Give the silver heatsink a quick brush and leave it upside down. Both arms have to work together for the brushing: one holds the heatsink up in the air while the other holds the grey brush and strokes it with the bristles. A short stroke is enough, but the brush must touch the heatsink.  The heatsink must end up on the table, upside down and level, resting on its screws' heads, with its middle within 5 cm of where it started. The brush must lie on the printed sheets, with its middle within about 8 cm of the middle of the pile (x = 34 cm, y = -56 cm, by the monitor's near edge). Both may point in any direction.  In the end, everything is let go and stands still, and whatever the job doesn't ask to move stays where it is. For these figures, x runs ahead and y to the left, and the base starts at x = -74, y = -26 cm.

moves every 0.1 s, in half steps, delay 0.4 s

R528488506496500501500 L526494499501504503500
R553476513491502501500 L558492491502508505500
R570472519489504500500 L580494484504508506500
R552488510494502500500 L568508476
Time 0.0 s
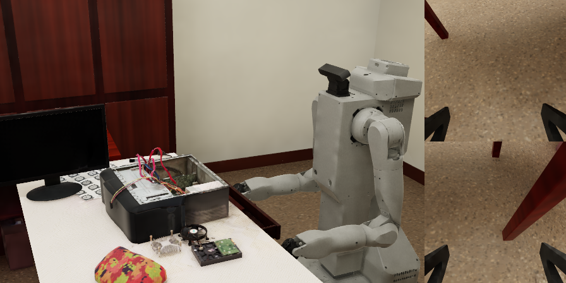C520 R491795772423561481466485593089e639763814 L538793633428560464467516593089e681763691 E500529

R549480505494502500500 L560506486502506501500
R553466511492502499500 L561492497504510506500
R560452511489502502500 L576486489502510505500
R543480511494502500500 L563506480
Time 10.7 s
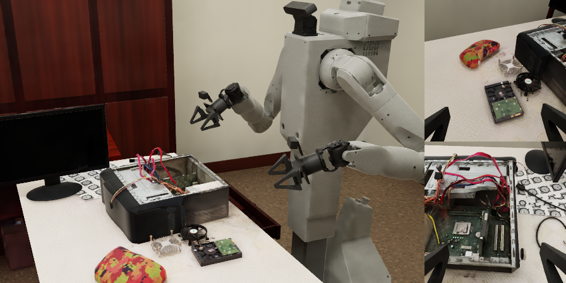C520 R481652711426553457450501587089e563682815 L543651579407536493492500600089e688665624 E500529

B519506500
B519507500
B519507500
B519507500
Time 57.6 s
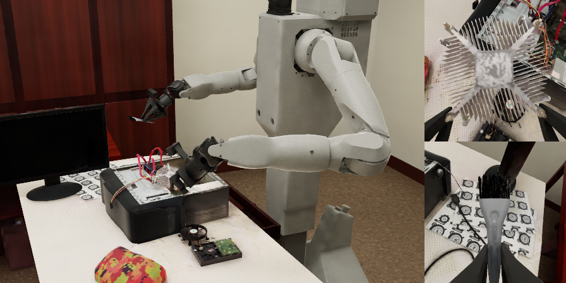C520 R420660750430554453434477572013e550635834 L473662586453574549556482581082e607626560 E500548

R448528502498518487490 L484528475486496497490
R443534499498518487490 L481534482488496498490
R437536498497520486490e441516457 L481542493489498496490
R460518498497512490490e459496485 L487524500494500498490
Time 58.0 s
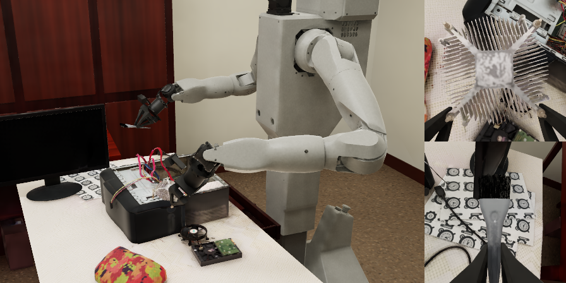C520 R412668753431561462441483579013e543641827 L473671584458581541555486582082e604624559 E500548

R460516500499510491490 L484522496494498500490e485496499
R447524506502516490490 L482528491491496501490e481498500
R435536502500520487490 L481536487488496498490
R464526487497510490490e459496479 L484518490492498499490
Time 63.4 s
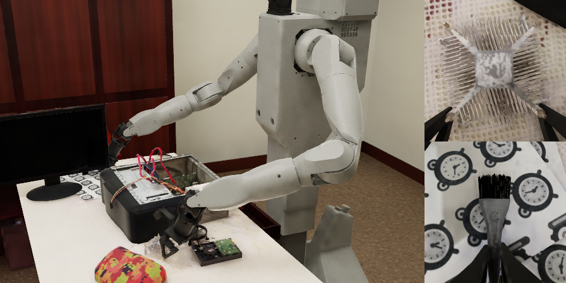C520 R371717745444582486474499597013e499643790 L465715581462590523551500586082e589634567 E500548

hold
R500498500498502499517 L503500499500500500514
R500498500498502499517 L501498498500500500509
R502500501500500500514 L502498501500500500507
R502500501 L499498502
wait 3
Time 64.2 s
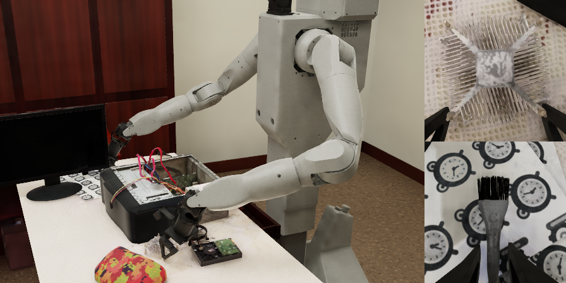C520 R371716745444582486475499597028e499643790 L466715581462590522551500586089e590634567 E500548

R502490501 L499488502
R499480502 L500478500
R501472498 L500472500
R501466504 L499470497
R514454509 L501462496
R526442511 L503454497
R534436512e519476560 L508436490
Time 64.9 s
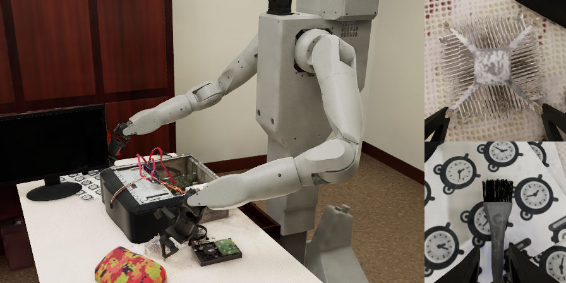C520 R370714744444582485474500597028e499642791 L466714581463590522551500586089e590633566 E500548

R535438515e515470563 L512424483
R532434518 L516416480
R532436516 L518416481
R523462508 L510448489e513462477
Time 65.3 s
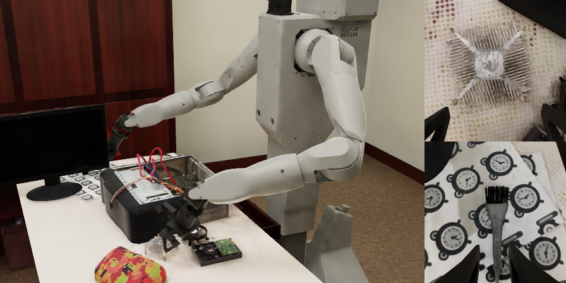C520 R374703744444581485475501597028e501641798 L468706581463590523551499586089e593629563 E500548

R511490504e502486518 L502480494e502478488
R504502506e497488508 L497494497
R503500499 L497496501
R498496499 L497496501
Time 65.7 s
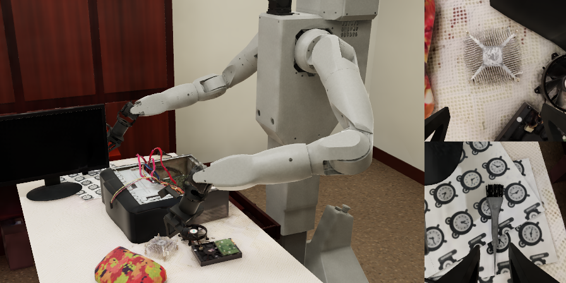C520 R379691747443581485475500597028e504637806 L471692578463590523551499586089e597624559 E500548

L497496501
L497496501
hold
hold
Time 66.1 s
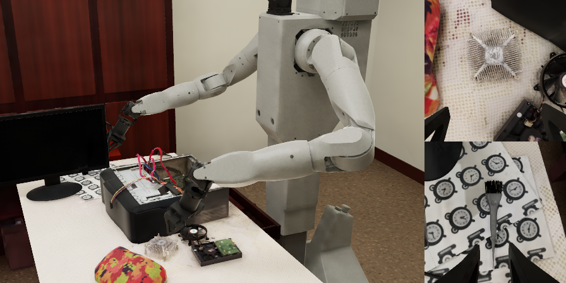C520 R380692747444582486474499597028e504636808 L471692578463590522551500586089e597621558 E500548

hold
hold
hold
hold
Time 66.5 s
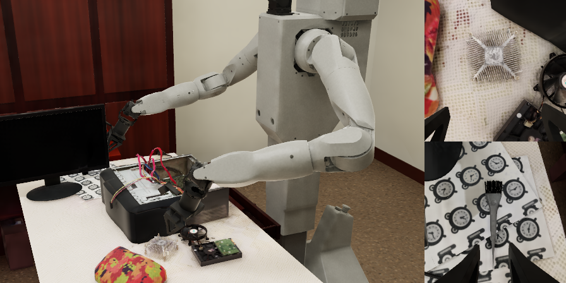C520 R380692747444582486475499597028e504636808 L471692578463590522551500586089e597621558 E500548

hold
hold
hold
hold
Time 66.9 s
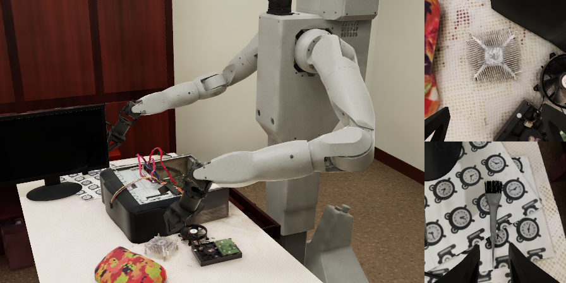C520 R380692747444582486475499597028e504636808 L471692578463590522551500586089e597621558 E500548

hold
hold
hold
hold
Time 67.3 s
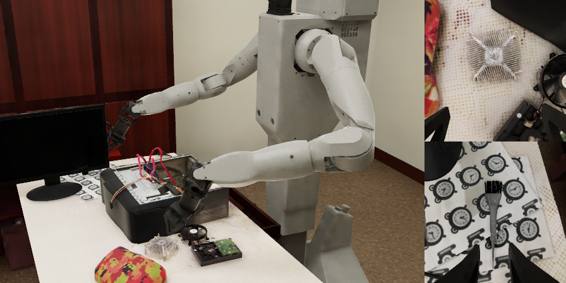C520 R380692747444582486475499597028e504636808 L471692578463590522551500586089e597621558 E500548

done
